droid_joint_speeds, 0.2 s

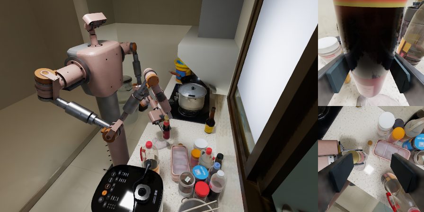R joints 154 -96 -109 -83 27 122 -3, 520 -102 348, 30 23 -93, 62 -79 0, 54. L joints -95 -90 152 -95 29 31 -35, 497 -57 179, 67 -66 -33, -70 -71 0, 49. Camera 718 -812 907, -28 78 -56, 94 34 0

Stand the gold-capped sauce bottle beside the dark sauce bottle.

[-0.04, 0.01, 0.03, -0.10, -0.06, -0.01, 0.10, 0.31, 0.00, 0.00, 0.00, 0.00, 0.00, 0.00, 0.00, 0.92]
